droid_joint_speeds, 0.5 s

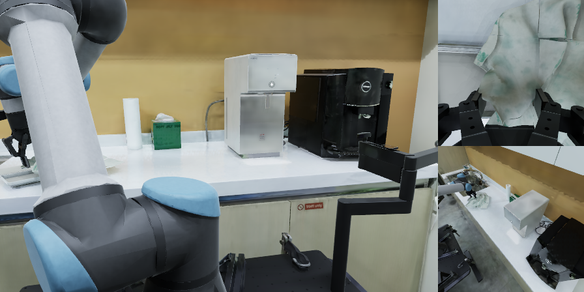R joints -156 -58 80 -114 -101 -10, 599 368 67, 11 -16 -98, 55 -81 19, 51. Camera -484 56 326, 95 -23 -22, -23 -97 0

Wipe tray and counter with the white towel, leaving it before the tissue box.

[0.11, 0.04, -0.01, 0.00, 0.00, 0.11, 0.86]
